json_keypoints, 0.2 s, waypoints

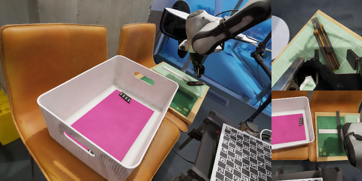R 508 -429 111, -39 -43 -82, -65 76 -9, 56. Camera 455 442 440, 33 -73 -60, -77 -57 27
{"arm": {"points": [554.1, -377.2, 208.6, 532.1, -457.5, 114.1, 482.9, -399.8, 107.3]}}

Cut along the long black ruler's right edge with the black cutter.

{"arm": {"points": [534.7, -389.0, 177.3, 519.1, -478.9, 90.7, 458.1, -433.8, 88.1]}}
